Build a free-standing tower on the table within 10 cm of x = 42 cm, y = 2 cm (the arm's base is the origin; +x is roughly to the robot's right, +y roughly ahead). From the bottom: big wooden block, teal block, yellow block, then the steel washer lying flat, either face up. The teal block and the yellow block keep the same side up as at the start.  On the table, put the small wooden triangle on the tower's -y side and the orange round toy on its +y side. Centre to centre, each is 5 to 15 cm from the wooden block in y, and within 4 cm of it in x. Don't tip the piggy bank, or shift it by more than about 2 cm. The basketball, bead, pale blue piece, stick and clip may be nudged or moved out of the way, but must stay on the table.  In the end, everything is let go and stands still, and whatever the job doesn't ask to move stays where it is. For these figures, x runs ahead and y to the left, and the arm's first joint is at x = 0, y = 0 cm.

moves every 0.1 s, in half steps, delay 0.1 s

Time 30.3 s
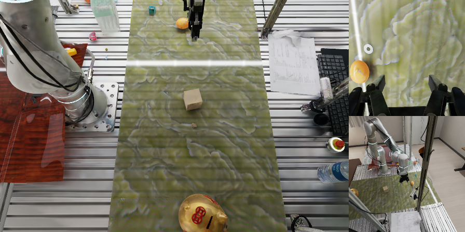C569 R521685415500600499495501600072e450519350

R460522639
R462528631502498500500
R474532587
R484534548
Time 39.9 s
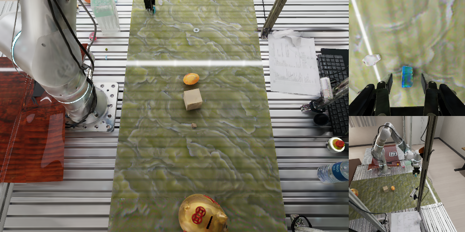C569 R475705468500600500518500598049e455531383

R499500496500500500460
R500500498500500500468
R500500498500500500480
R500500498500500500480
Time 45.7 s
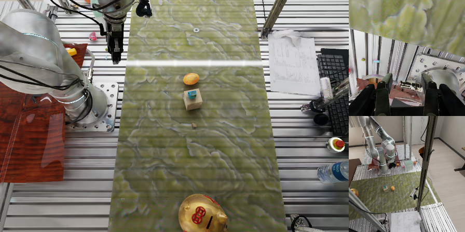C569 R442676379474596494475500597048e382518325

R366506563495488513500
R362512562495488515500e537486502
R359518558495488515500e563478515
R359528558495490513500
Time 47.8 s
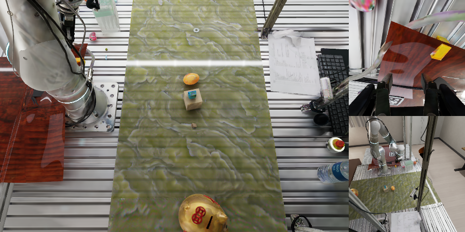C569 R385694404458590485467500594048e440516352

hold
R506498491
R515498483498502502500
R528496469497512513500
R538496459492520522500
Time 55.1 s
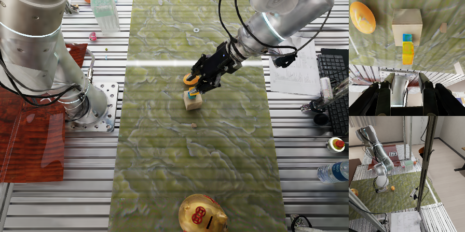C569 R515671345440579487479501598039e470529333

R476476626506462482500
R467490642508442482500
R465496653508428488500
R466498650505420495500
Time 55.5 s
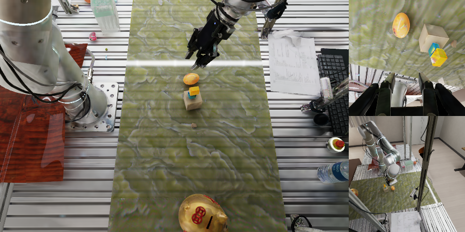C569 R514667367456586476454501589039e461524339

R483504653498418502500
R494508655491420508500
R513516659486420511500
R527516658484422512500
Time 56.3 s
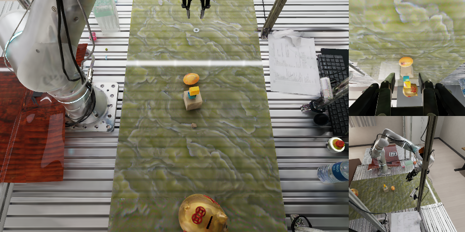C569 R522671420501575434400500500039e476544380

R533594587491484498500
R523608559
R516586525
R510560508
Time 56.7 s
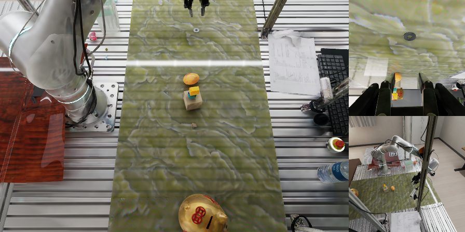C569 R527688436509572431401500488039e477561398

R505526503
R500508502
hold
hold
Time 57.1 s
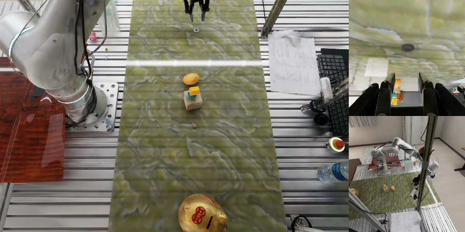C569 R528694437508572431401500488039e478565401

hold
R500510502
R500522502
R500546500
R500566498
R497560495
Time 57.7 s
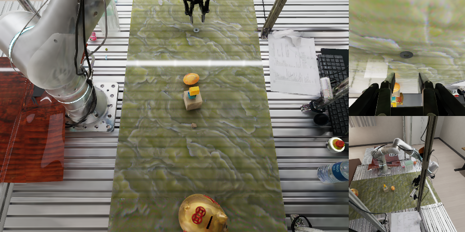C569 R528699438509572431401501488039e479567402

R496544493
R500522498
R500510500
R500506500
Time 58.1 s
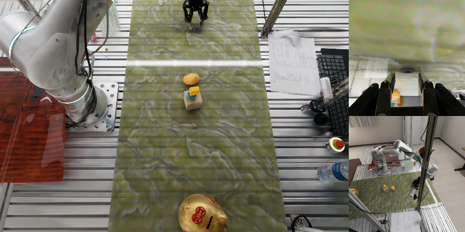C569 R528706437508572431401500488039e480572403

R502506500
R502506500
R500506498
R500504498
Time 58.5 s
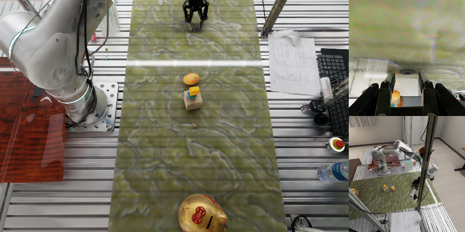C569 R528707437509572431401500488039e480572404

R500504498
R500504500
R500504500
R500504498
R500504498
R500504498
R500504498
R500504498500498502481
R500504498500498502481
R500504498500500500481
R497502497500500500494
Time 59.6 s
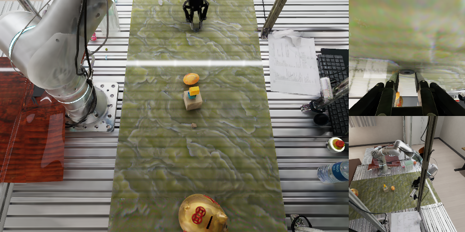C569 R528706438509572431401500488026e480572404

R497500497500500500494
R497500497500500502494
hold
hold
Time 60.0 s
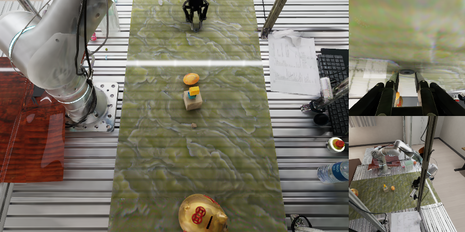C569 R528706437509572431401501487026e480571403

hold
hold
R498482498
R498466498
R501418494
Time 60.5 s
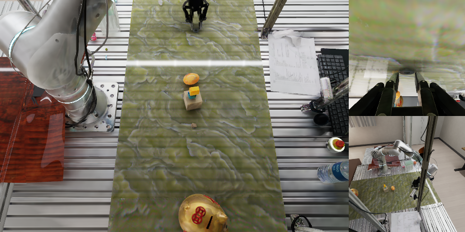C569 R527705437508572431401500488026e480570402

R501382487
R501362465
R498360443
R494380403
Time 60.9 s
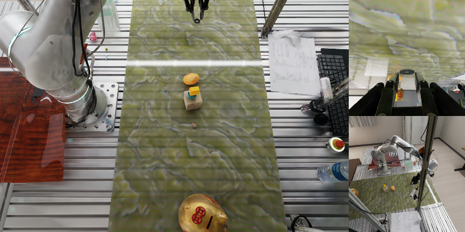C569 R527685432508572431401499488026e477557394

R491402379
R486432356
R482452346e449408392
R478472337e442418398
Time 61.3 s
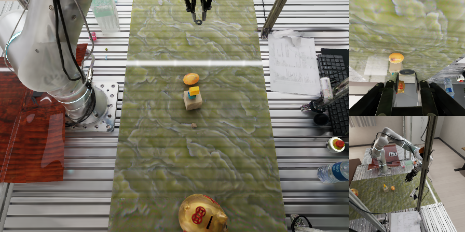C569 R526668410508573432401500488026e472538374

R481482332
R481492324
R480498326
R479502331
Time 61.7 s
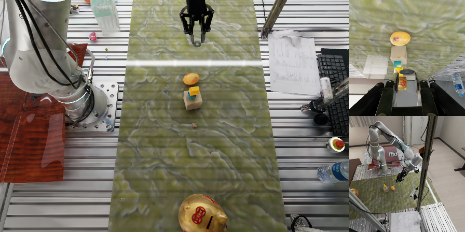C569 R523666381509573432401500487026e461525356

R479506333
R477518343
R477528354
R481536400
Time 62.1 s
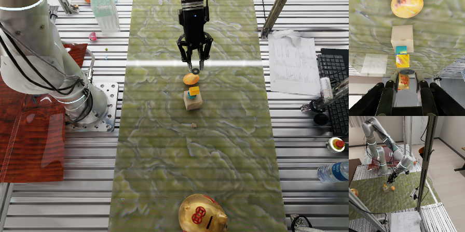C569 R521669353510573433401501486026e450519344

R486536442
R494528481
R496518493
R501508496
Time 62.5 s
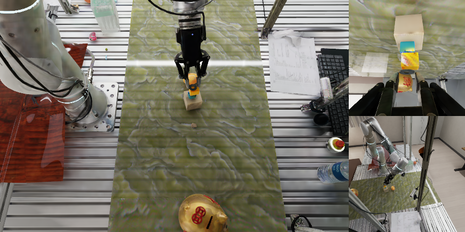C569 R519675344509572432401500487026e449518342

R502502498
hold
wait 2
R504502499
R504504499
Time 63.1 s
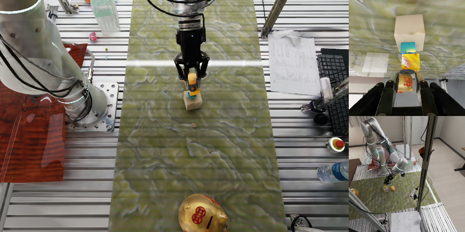C569 R519675343508572431401500487026e450519342

R502504498500500500515
R502502500500500500515
R500502500500500500515
R500502500500500500506
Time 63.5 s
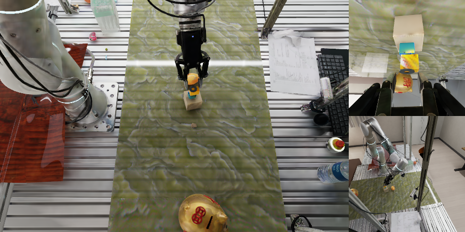C569 R519676343509572431401500487038e451519342

hold
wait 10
R500486500
R500474500
R501442512
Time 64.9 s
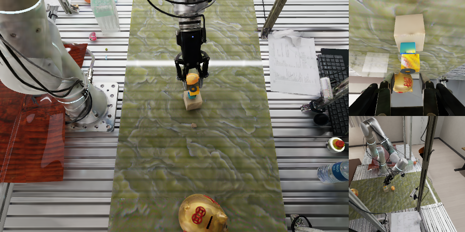C569 R518675342508572431401499488041e450518342

R502418528
R508410556
R508414576503498495500
R506440566
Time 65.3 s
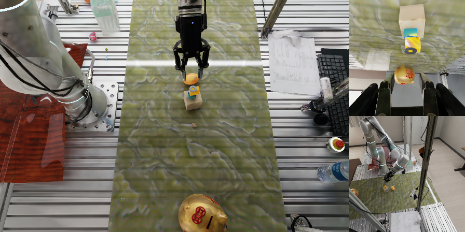C569 R517662346506571430401498489041e443516341

R507460552
R503480524
R502490512
R501496506
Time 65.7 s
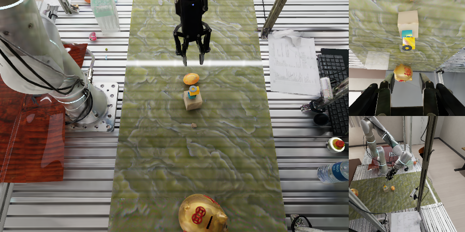C569 R518655353508572431401500488041e441515341

R499496504
R499496504
R499498504
hold
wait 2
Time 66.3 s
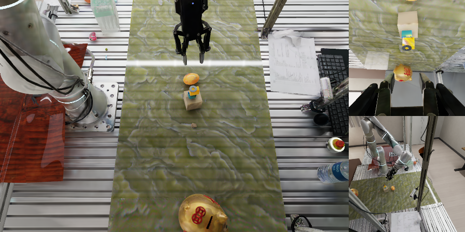C569 R518655354508572431401500488041e441515341

hold
hold
hold
hold
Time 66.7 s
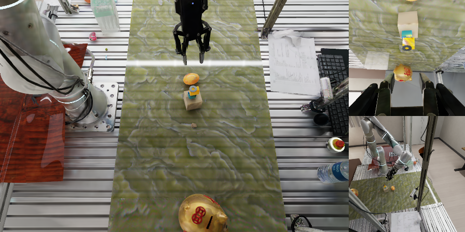C569 R518655354508572431401500488041e441515341

hold
hold
hold
hold
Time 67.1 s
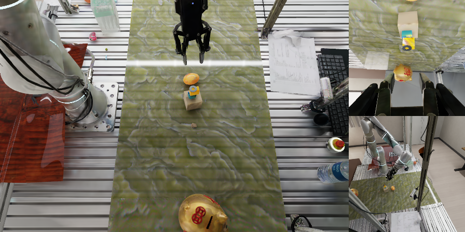C569 R518655354508572431401500488041e441515341

hold
hold
hold
hold
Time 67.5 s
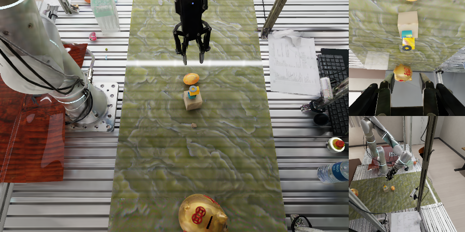C569 R518655354508572431401500488041e441515341

done
